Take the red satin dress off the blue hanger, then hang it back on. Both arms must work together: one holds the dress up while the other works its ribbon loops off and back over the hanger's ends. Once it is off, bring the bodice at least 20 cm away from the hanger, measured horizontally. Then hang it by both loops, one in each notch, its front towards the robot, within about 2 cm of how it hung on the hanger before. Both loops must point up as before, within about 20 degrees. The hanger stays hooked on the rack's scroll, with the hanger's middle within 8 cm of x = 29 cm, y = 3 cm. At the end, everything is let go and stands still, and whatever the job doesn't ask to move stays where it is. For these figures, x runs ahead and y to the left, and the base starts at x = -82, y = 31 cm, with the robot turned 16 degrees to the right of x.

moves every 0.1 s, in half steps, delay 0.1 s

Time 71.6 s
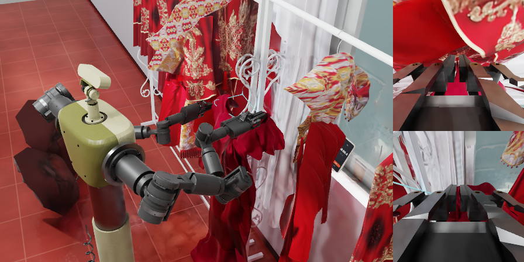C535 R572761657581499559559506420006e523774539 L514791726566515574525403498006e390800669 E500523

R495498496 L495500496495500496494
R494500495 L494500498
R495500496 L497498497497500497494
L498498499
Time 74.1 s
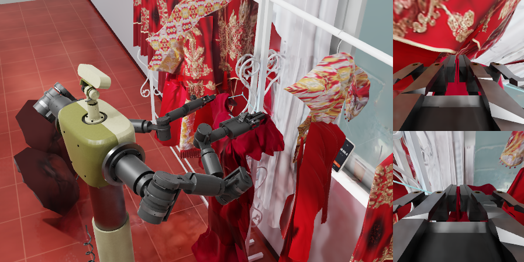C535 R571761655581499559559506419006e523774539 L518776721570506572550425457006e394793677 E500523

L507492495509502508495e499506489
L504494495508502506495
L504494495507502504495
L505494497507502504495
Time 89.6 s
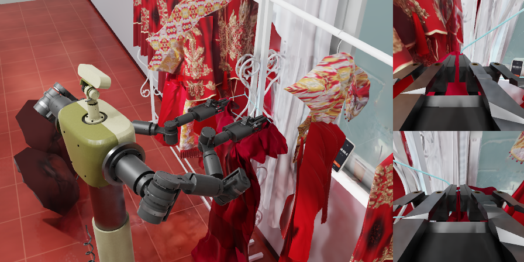C535 R574769661579499561561499421006e521776539 L535775710579499562562498421006e400790673 E500523

R494498501 L496500499
R494500501 L497502500503500500495
R494502501 L496502499
R494502501503500500495 L496502499
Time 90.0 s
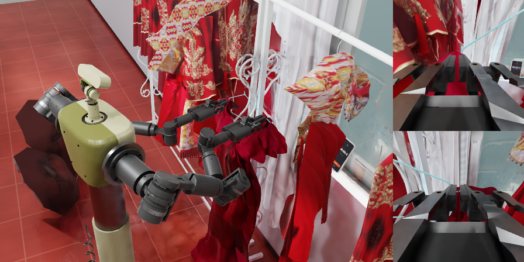C535 R573769661579498562562499421006e521776539 L534775710579499561561499421006e399790673 E500523

R497504500 L497502500503500500495
R497506500
R497504500
hold
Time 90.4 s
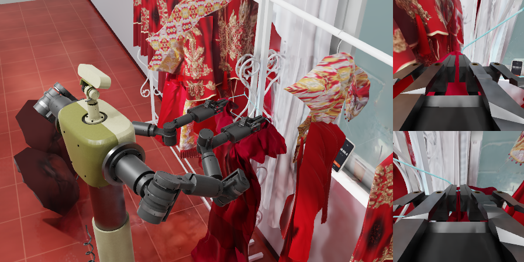C535 R573770661579497561561499421006e520777539 L534775710579497562562499421006e399791674 E500523

hold
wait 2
R497500500 L498502499502502501495
L494504498
R497498497500502497495 L494504498
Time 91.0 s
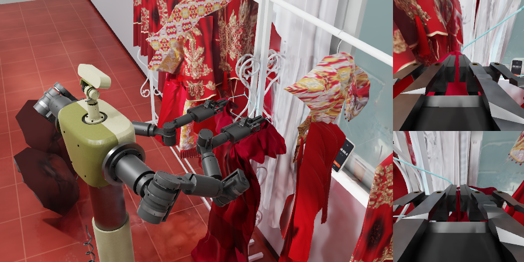C535 R572770661579497562562500421006e520777539 L533775710579497561561501421006e398791674 E500523

R497498497 L497504497
R496500499
hold
hold
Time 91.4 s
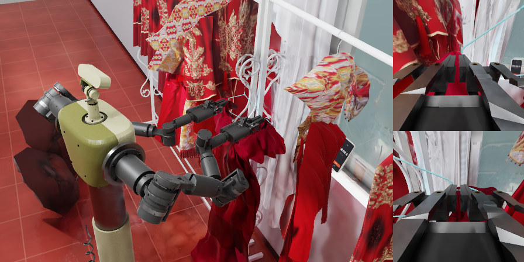C535 R571770661579496561561499421006e520778540 L533776709579497561561501421006e398792674 E500523

hold
R500500500500500500514 L500500500500500500514
R500500500500500500510 L500500500500500500510
R500498500500500500509 L500500500500500500509
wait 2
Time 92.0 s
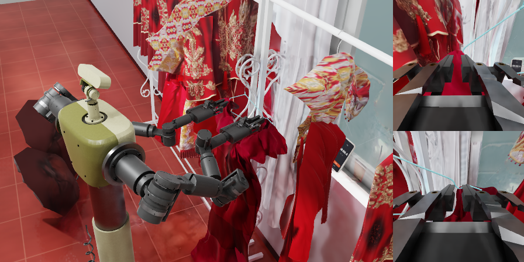C535 R571770661579496561561499421014e520778540 L533776709579497561561501421014e397792674 E500523

hold
hold
R494500495500500500505 L495500496500500500505
R488500493500500500505 L488500493500500500505
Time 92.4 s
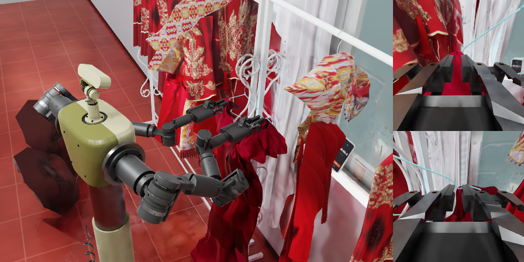C535 R571770661579496561562499421014e520778539 L533776709579497561561501421014e397792674 E500523

R486500491500500500505 L486500491500500500505
R488500490 L488500490
R483502486500500500540 L483500486500500500540
R480500483500500500540 L477502484500500500540
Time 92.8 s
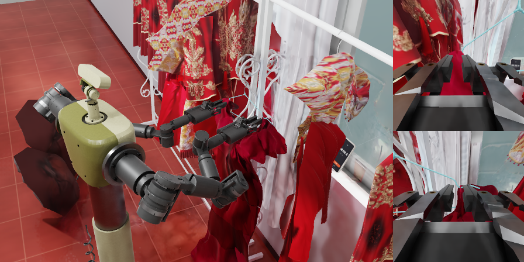C535 R567770659579496562562500421027e520779538 L530776707579497561561501421027e395794673 E500523

R478500482500500500540 L477504484500500500540e483524480
R478502482500500500531 L477502484500500500531e482524477
R478502482500500500520 L477502484498500499519
R485500487500500500511 L485502487498500499510
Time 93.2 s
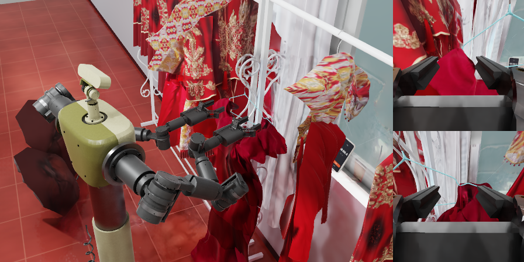C535 R562770655579496562562500421074e519781536 L524777703579497561561500421075e391799670 E500523

R485500487 L485502487
R479500485 L480500483
R479502485 L478502482
R482502485 L480502486
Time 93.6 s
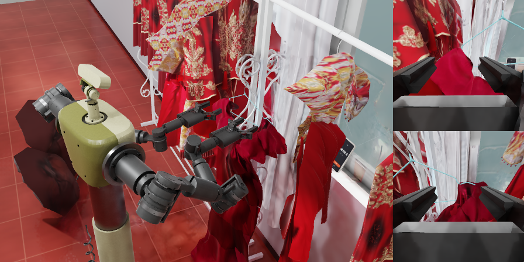C535 R558770652579496562562500421075e519783535 L520777700579497561561500421075e389801668 E500523

R483500486 L482500487e484516479
R485500487 L483500489e486516476
R489500491 L489502491
R491500492e492512494 L491502492
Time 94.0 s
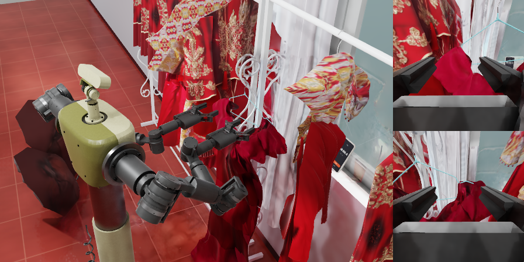C535 R555771649579496562562500421075e518784534 L517777698579497561561501421075e386804666 E500523

R489500491e491512495 L489500491
R489500491 L489500491
R491500492 L491500492
R492500494 L491500492
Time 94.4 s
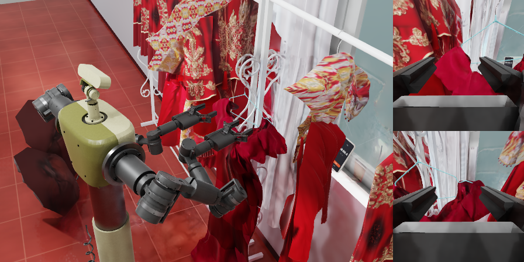C535 R554771648579496562562500421075e518786533 L516777696579497561561500421075e385805664 E500523

R492500494 L492500494e491508482
R492500494 L494500495e491508482
R494500495 L494500495
R495500496 L493500496
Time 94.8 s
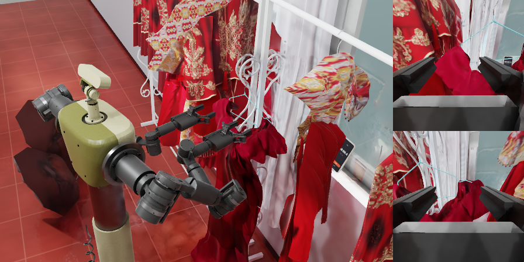C535 R552771647579496562562500421075e517786533 L514777695579497561561501421075e384806663 E500523

R495500496 L493498496
R494500495 L494500495
R494498495 L495500496
R494498495 L495500496
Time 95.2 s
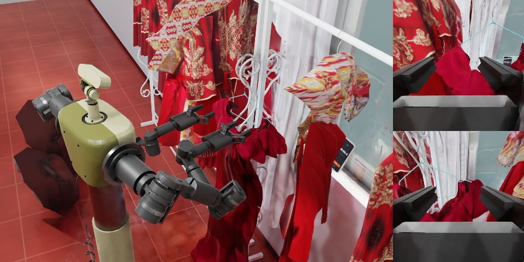C535 R551771646579496562562500421075e517787533 L513777694579497561561500421075e383807662 E500523

R495500496 L494500495
R495500496 L494500495
R494500495 L494500495
R493500496 L494500495e493506486
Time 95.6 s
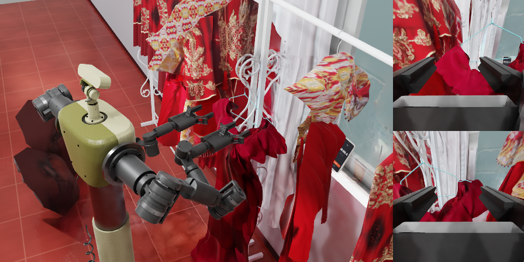C535 R550771645579496562562500421075e517787532 L511777693579497561561501421075e382808661 E500523

R497500497 Le494506485
Re507490501
Re509490502
hold
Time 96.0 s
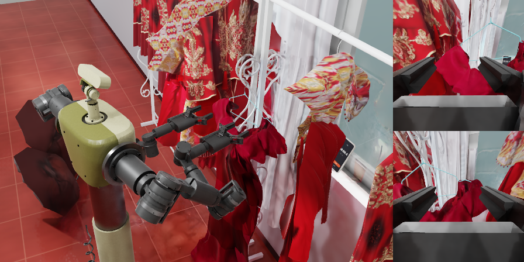C535 R549770644579496562562499421075e517787532 L511778693579497561561501421075e381808660 E500523

hold
hold
hold
hold
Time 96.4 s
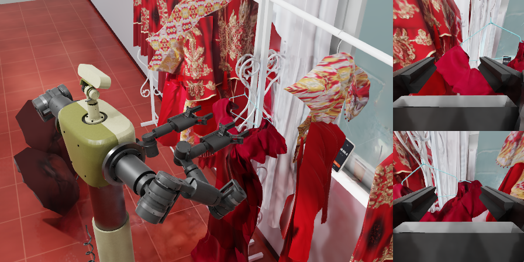C535 R549770644579496562562500421075e517786533 L511778693579497561561501421075e381808660 E500523

hold
hold
hold
hold
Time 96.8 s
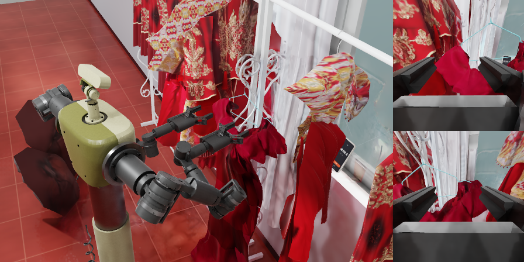C535 R549770644579496562562500421075e517786533 L511778693579497561561501421076e381808660 E500523

hold
hold
hold
hold
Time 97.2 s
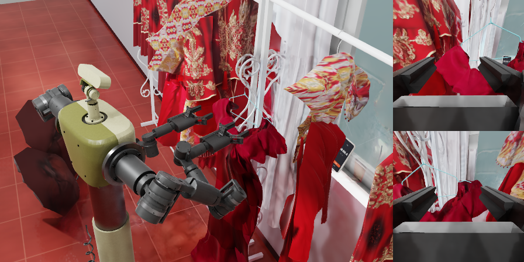C535 R549770644579496562562500421075e517786533 L511778693579497561561501421076e381808660 E500523

done
